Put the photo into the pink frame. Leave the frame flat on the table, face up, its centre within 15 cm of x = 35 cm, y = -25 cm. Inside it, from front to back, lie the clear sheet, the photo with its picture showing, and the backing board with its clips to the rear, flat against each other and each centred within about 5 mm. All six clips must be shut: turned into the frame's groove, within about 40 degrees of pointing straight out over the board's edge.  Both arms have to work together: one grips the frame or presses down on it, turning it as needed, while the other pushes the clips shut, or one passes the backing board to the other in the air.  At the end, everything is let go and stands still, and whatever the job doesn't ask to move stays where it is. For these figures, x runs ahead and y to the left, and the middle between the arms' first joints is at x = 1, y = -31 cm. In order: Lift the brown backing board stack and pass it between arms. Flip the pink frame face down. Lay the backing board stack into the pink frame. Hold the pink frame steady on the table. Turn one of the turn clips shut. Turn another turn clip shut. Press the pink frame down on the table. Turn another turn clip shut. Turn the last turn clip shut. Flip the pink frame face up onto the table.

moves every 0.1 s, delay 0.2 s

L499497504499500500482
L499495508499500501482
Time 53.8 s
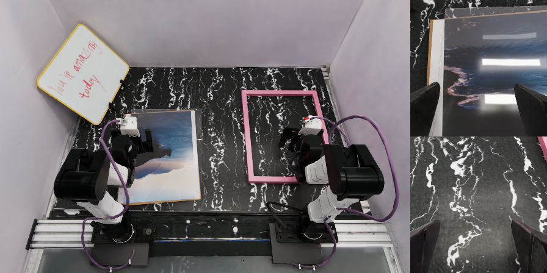C559 R592726392508530595600503491087 L439728392501532595600501499088

L497488522498500502470
L495479534498501503481
L492476547495501504470
L489479551491502505481
L487490551485503505470
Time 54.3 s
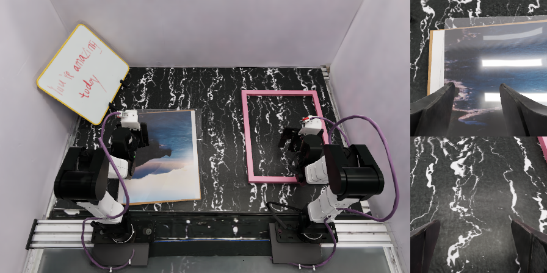C559 R592726392508530595600503491087 L439724399500533594600502499050

L485503548479505506481
L483513543473506505470
L482516539469506505481
L481520529466507503490
L481524520464508502500
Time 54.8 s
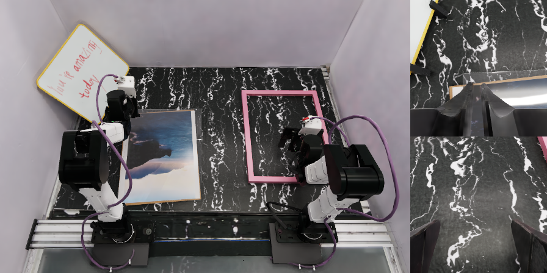C559 R592726392508530595600503491087 L431715426499547588600508497000

L482533505462508500500
L483540495461508499500
L488544485462508498500
L492544479465508497500
L497537477472507496500
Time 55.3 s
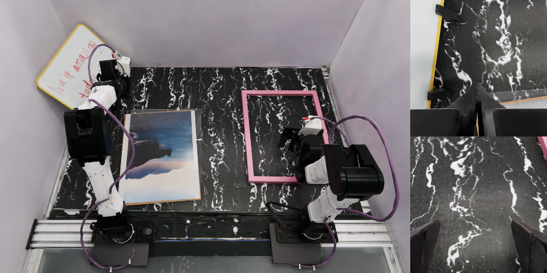C559 R592726392508530595600503491087 L422720438501574567599508490000

L499527477478505496500
L502515481486504497500
L502506487492503497500
L503502492496503498500
L502500496498502498500
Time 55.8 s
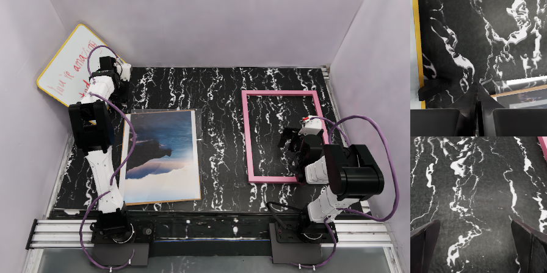C559 R592726392508530595600503491087 L420730433505588547599503485000

L502499498498502498500
L502499498
hold
L501502498
L501503498
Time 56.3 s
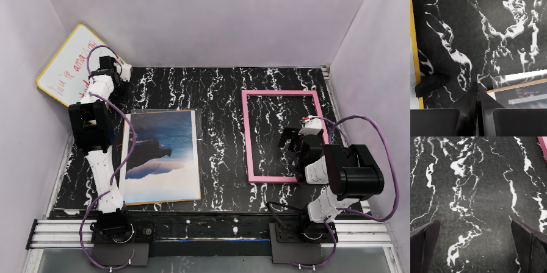C559 R592726392508530595600503491087 L421729433506589546599502483000

L500503499
hold
hold
L500498501
L500498501
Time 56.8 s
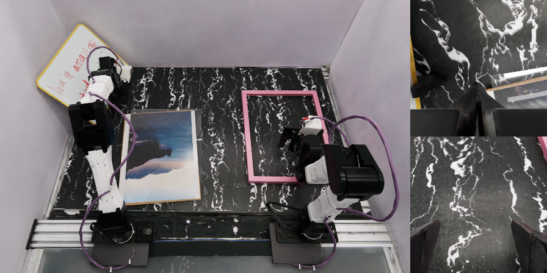C559 R592726392508530595600503491087 L421731432508589544598500482000

L500504500
L500508498
L500512497
L500512497
L500510498
L499508500
L499510500
L500512498
L500511499
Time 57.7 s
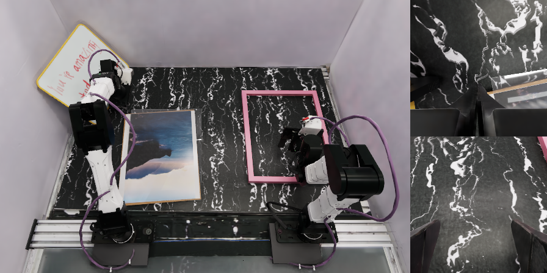C559 R592726392508530595600503491087 L421734431508590543598500482000

L500508499
L500505500
L500504500
L500503500
L500504499
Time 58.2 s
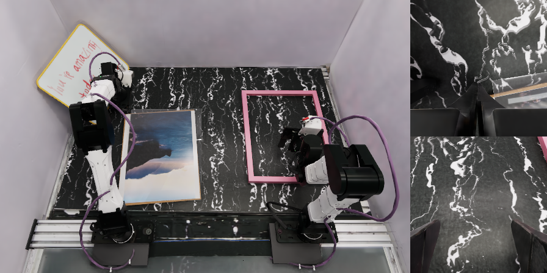C559 R592726392508530595600503491087 L421736431508590544598500482000

L500504499
L500503499
hold
L500498501
L500498500
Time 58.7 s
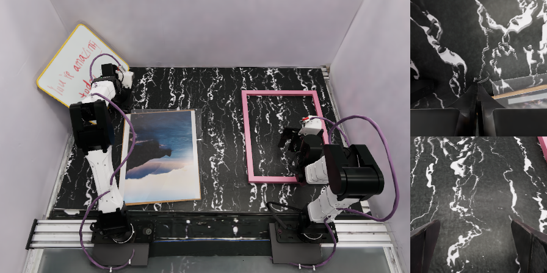C559 R592726392508530595600503491087 L421738430508590544598500482000

hold
L500497500
L500497500
L500497500
L500497496
L501497492
L500497487501499500500
L499497483500498500500
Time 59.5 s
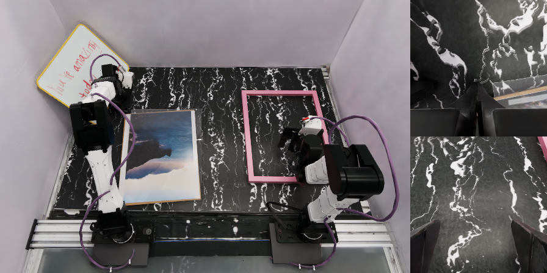C559 R592726392508530595600503491087 L421738430507589544598501482000

L498497483499497500500
L498497488499497500500
L498497489499496500500
L498497489499496500500
L497498486498495500500
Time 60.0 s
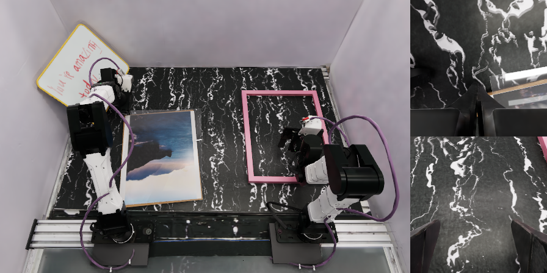C559 R592726392508530595600503491087 L421738426507588546599501483000

L496497485498494500500
L496498486498494500500
L497497489498494500500
L498498492497495500500
L498497494498496500500
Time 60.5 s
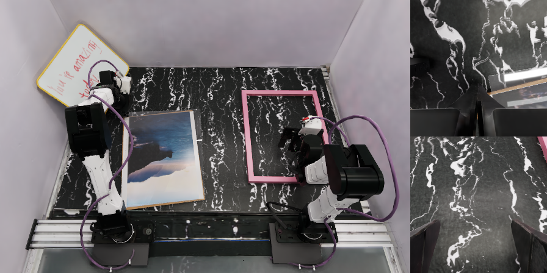C559 R592726392508530595600503491087 L420738423506588547599501486000

L499497494498496500500
L499497494498497500500
L499497494498497500500
L499498495
L500498496
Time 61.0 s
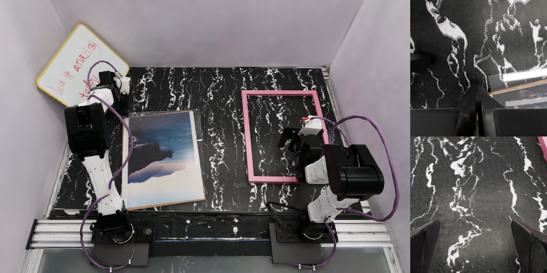C559 R592726392508530595600503491087 L420738423505589546599501488000

L500499497
hold
hold
hold
hold
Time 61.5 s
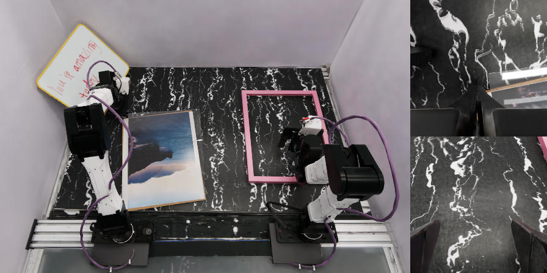C559 R592726392508530595600503491087 L420737422504589545599501490000

R497497505500499501482 L500497503
R493495511499498502482 L499493507
R482488526498496504470 L499490507
R472479542498494506482 L499488507
R455473556496491509470 L502481511
R445477559492489512481 L504473514
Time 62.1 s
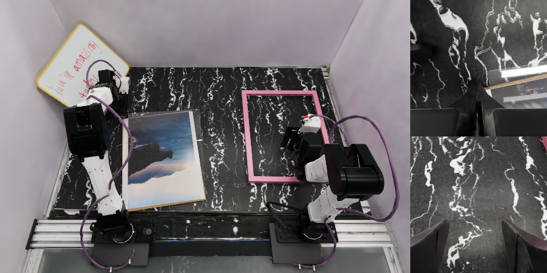C559 R590725397506532595600504493053 L420736421504590544599501490000

R436490554485489513469 L514462523503500501500
R431501548479488513481 L523458529
R424507537474488512470 L539472530498501501500
R420508529472488512482 L551492529492501501500
R417510516469489510490 L551524519484501500500
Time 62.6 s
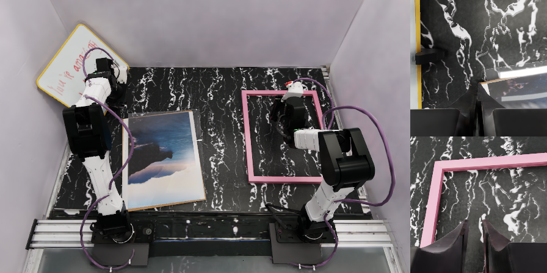C559 R568715423488540591598517506010 L423719428503588548600502491000

R415513506466490509500 L545548507479499500500
R415518492463491507500 L530552495479498501500
R415522481461492505500 L518542493484498502500
R421529464459494502500 L509525495490498502500
R426533453457495500500 L505514500496499501500
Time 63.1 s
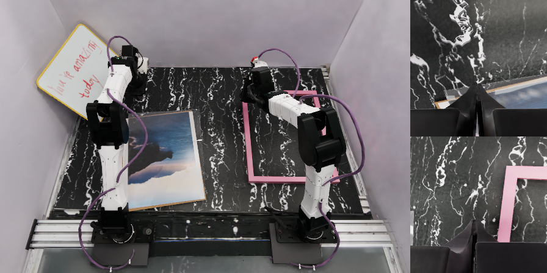C559 R534715433471563572595530512000 L439727433504594533599500489000

R439537445459496497500 L504510504
R451537444461498495500 L505512505
R471531450468500495500 L505512505
R483523459475501495500 L505512505
R495512470483501497500 L505512505
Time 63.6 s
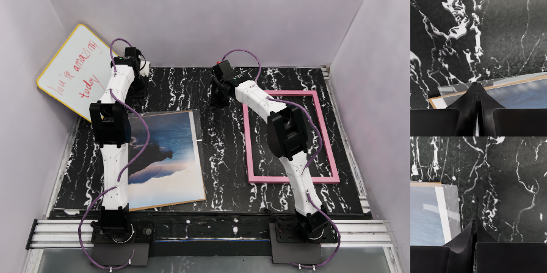C559 R508726422467586539594533507000 L439727432503595530600500490000

R498502481490501498500 L504510504
R498497488495501500500 L503505504
R496495492497501501500 L501500505
R495495494 L500496505
R495495494 L499496504
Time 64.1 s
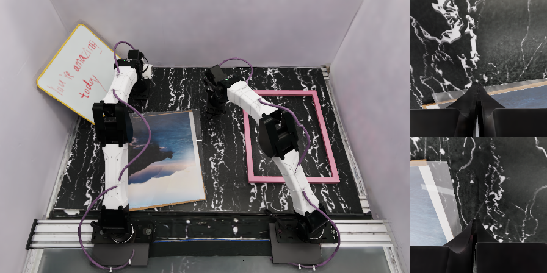C559 R508730416471592528595530501000 L440731432503596528599500489000

R496495495 L499498502
R496495496
R497495498
R498494501
R499494502
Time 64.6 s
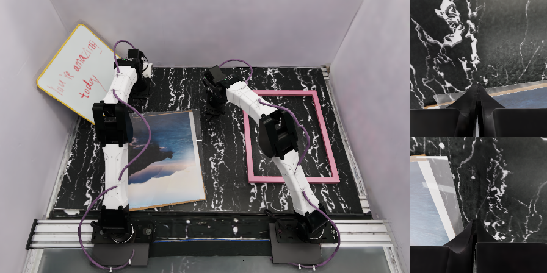C559 R507731414471592526595530500000 L440730434503596529599501489000

R499495503
R500497502
R500498501
hold
hold
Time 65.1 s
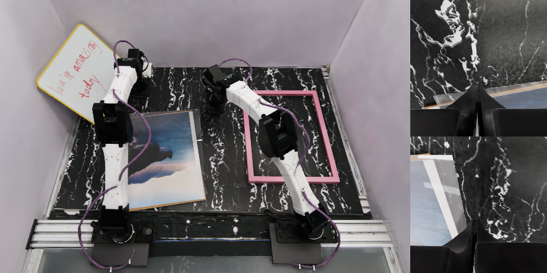C559 R507729414470592526595531500000 L440730434503595530599501489000

R497503504504500500500 L497505497
R493507506507501500500 L496509495
R491509507509502500500 L495510495
R493509505508502500500 L494500499
R495504507509503500500 L495491505505500500500
R497498510511503501500 L496488506506500500500
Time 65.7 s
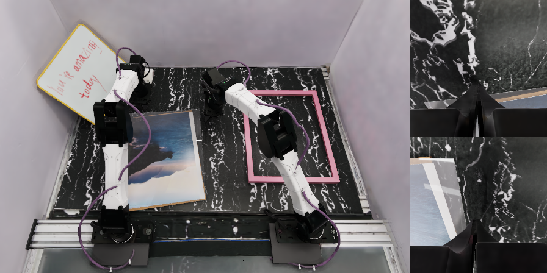C559 R504734414470591528595531501000 L440738430502597524599500489000

R498497511512503501500 L495490504505499500500
R498498511512503500500 L495493503504499500500
R496500511512503500500 L495496502504499500500
R497499509510503500500 L495496502503499500500
R500498507508503500500 L495496502
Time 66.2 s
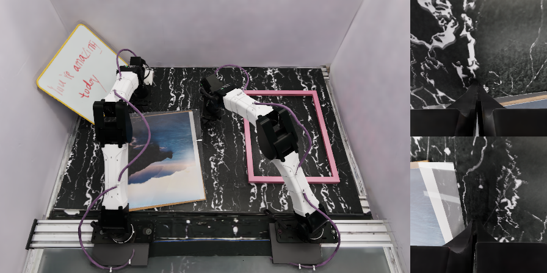C559 R503736415470589535595531502000 L440738431503596527599500489000

R501496507506503500500 L495496502
R502496506505502500500 L495496502
R503496505504502499500 L495496502
R503496504504502499500 L495496502
R503496503503501499500 L496496502
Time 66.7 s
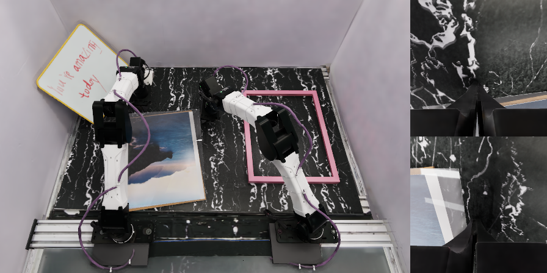C559 R502736416470587539595532503000 L440738431503596528599500490000

R502496502 L497496501
R500497501 L499496500
L501497499
L503497499
R500502499 L502497499
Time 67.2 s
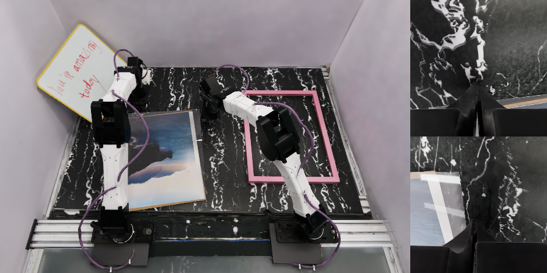C559 R503735417471586543595531502000 L438738431502596529600500491000

R500502499 L502497499
R500502499 L501497500
L501497500
R500502499 L501497500
L501498500
L501498499
R500502499 L501498500
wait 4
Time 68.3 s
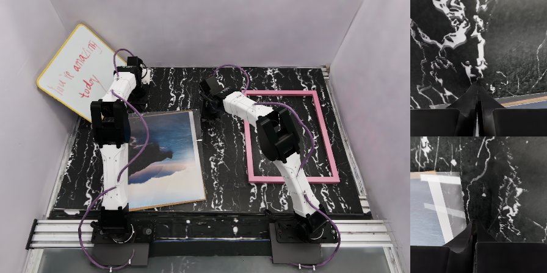C559 R503735417471586543595531502000 L438738431502596529600500491000

hold
hold
hold
hold
hold
hold
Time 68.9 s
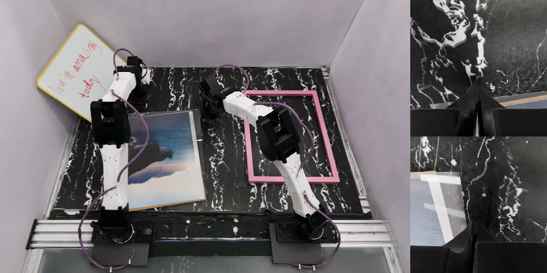C559 R503735417471586543595531502000 L438737431502596529600500491000

hold
R498501499 L502502496
R495501500 L503501493
R492501500 L499502492
R489500501 L496501492
R488501502 L492500496
R488505502 L489501496
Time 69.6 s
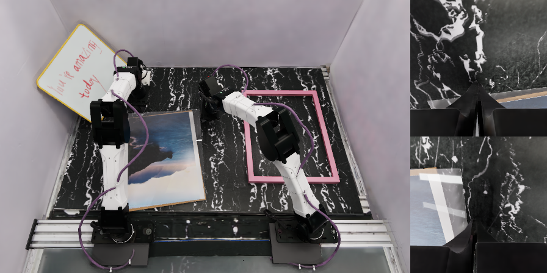C559 R501734416470586542595531503000 L438737429502596527600500491000

R490509501 L486501495
R491511502498502499500 L485502494
R495509502499503499500 L486502496
R495508503499503499500 L486503496
R496507503499503499500 L488503496
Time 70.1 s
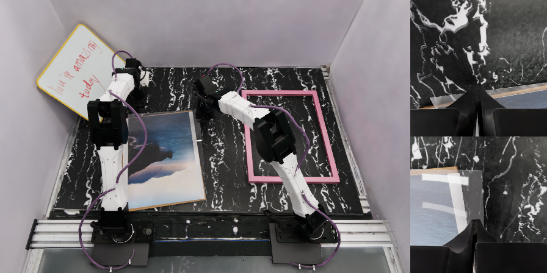C559 R497734416469585542595532505000 L436737427502596528600501491000

R495507504500503499500 L489503496
R495508504500503499500 L489502496
R495509503500503498500 L488502495
R495509504500503498500 L489503495
R497508504500503499500 L491503496
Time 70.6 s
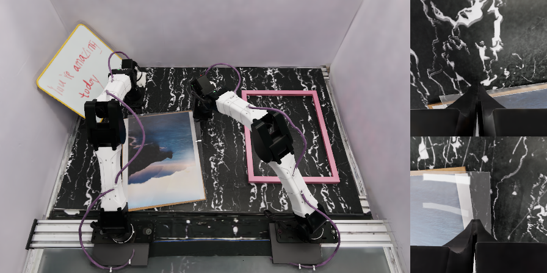C559 R495733416469585542594532505000 L433737426501596528600502491000

R500508503500503499500 L494503498
R502508504500503499500 L496503499
R502508504500503498500 L497503499
R502508504500503498500 L497503499
R502508504500503498500 L497503499
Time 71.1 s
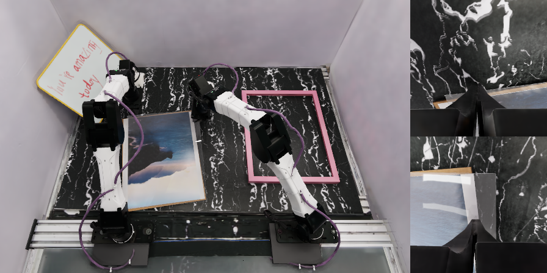C559 R493733416469585542594532505000 L432737426501596528600502491000

R502507504 L498501499
R501506502
R501504501
R501504500
R502504500
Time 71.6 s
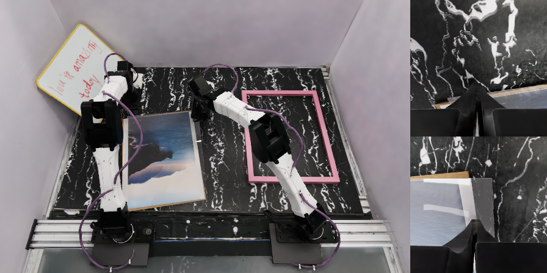C559 R493734417470585543595532503000 L431738425502596529600501491000

R502504499
R502504499
R502504499
R502504499
R502504499
R501504499
R501504499
R501497499
R501490499
R511489503
R519490505
R524490507
R525490506
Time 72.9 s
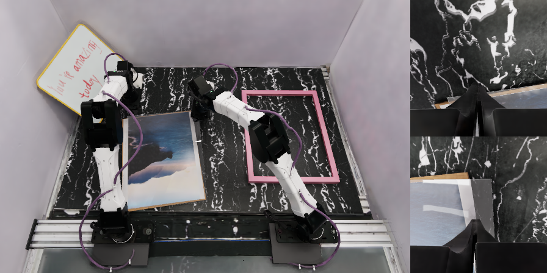C559 R493734417471586543595531502000 L431737425502596529600501491000

R529489507
R528489507
R522492505
R516495502
R512497500
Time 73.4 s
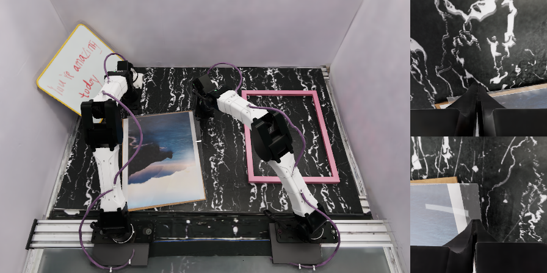C559 R498734419471586543595532502000 L431737425502596529600501491000

R512499500
R511502500
R511504500
R511503500
R512503500
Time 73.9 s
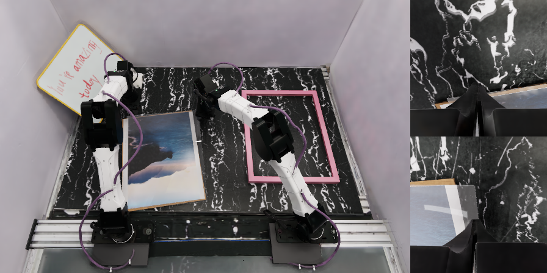C559 R498734419470585543595532502000 L431737425502596529600501491000

R512502499
R512502499
R512502499
R512502499
R512502499
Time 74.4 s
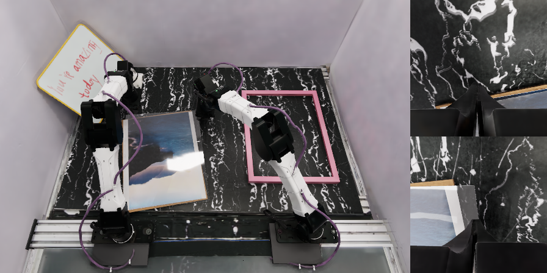C559 R498735419470585544595532502000 L431737425502596529600501491000

R511502498
R510502498498500498500
R506501497
R497494498
R495495498
